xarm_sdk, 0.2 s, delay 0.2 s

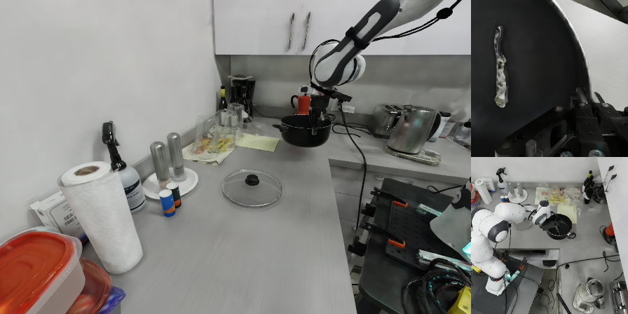R 490 -214 185, -2 -5 -100, -67 74 -3, 4. Camera 253 641 494, 55 -68 -48, -78 -63 1
arm.set_servo_cartesian([489.7, -213.9, 185.2, -178.5, -2.5, -138.0])
arm.set_gripper_position(42)

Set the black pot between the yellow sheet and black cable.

arm.set_servo_cartesian([535.3, -344.8, 189.2, -177.2, -0.3, -160.7])
arm.set_gripper_position(4)
